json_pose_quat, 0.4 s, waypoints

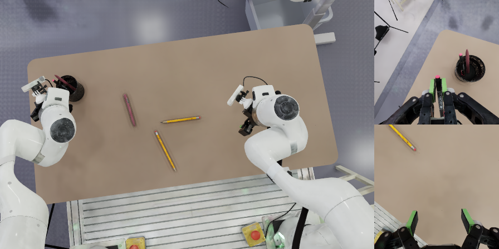R 465 -252 160, 12 12 -99, 74 -68 1, 80. L 616 457 192, 48 39 -79, 51 -85 -11, 10. Camera 253 5 1494, 16 -2 -99, -14 -99 0
{"right": {"position": [0.465, -0.252, 0.160], "rotation": [0.030, -0.913, -0.400, -0.078], "gripper": 0.080}, "left": {"position": [0.616, 0.457, 0.192], "rotation": [0.136, -0.916, -0.234, -0.296], "gripper": 0.010}}

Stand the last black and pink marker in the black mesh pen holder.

{"right": {"position": [0.460, -0.262, 0.164], "rotation": [0.035, -0.919, -0.385, -0.080], "gripper": 0.081}, "left": {"position": [0.617, 0.459, 0.192], "rotation": [0.138, -0.914, -0.235, -0.300], "gripper": 0.000}}
